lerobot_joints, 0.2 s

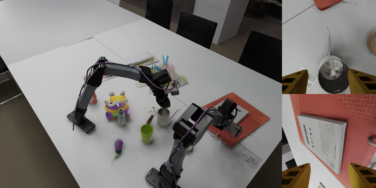R joints -10 101 63 -9 -1 93, 458 -387 115, 69 -10 -72, -70 17 -69, 48. L joints -48 119 103 -43 2 -3, 349 -80 151, 33 -41 -85, -72 -69 5, 50. Camera -357 -445 956, 57 45 -69, 62 -78 0
{"right_j1.pos": -10.3, "right_j2.pos": 100.6, "right_j3.pos": 62.9, "right_j4.pos": -8.6, "right_j5.pos": -1.5, "right_j6.pos": 92.6, "right_grip.pos": 52, "left_j1.pos": -47.9, "left_j2.pos": 118.6, "left_j3.pos": 103.3, "left_j4.pos": -43.1, "left_j5.pos": 1.6, "left_j6.pos": -2.7, "left_grip.pos": 54}

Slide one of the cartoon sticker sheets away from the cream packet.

{"right_j1.pos": -10.3, "right_j2.pos": 100.6, "right_j3.pos": 62.9, "right_j4.pos": -8.6, "right_j5.pos": -1.5, "right_j6.pos": 92.6, "right_grip.pos": 52, "left_j1.pos": -44.5, "left_j2.pos": 114.9, "left_j3.pos": 100.4, "left_j4.pos": -42.3, "left_j5.pos": -2.9, "left_j6.pos": -8.1, "left_grip.pos": 46}
